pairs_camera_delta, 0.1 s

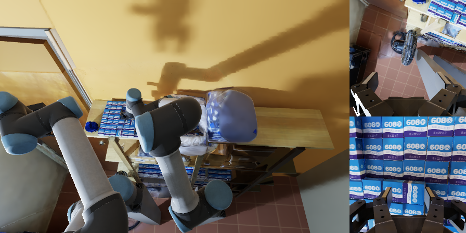R -272 27 1254, -22 48 85, 97 16 16, 48. L -517 99 838, 0 49 87, 96 -24 14, 85. Camera 1126, 0 -51 -86

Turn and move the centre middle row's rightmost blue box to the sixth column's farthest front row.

R: position x=-7 y=-5 z=-36 rotation rx=-0.5 ry=+2.5 rz=-1.5 grip=+37 | L: position x=+0 y=+0 z=+0 rotation rx=+0.0 ry=+0.0 rz=-0.1
